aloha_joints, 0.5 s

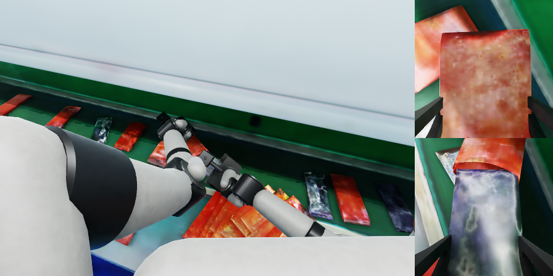R joints 4 20 -44 -108 -21 46 -3, 494 24 111, 69 28 -67, 67 -61 43, 68. L joints -19 -26 37 -60 4 35 9, 667 162 102, 64 -1 -77, 51 -74 43, 78. Torso joints 706. Base. Camera 65 60 720, 70 0 -72, -1 -100 0
[-0.323, -0.456, 0.640, -1.039, 0.071, 0.608, 0.162, 0.87, 0.067, 0.343, -0.772, -1.884, -0.374, 0.797, -0.047, 0.76, 0.706, 0.000, 0.000, 0.000]

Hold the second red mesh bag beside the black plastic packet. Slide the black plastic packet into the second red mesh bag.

[-0.323, -0.456, 0.640, -1.039, 0.071, 0.608, 0.162, 0.42, 0.061, 0.338, -0.765, -1.862, -0.374, 0.788, -0.057, 0.30, 0.706, 0.000, 0.000, 0.000]
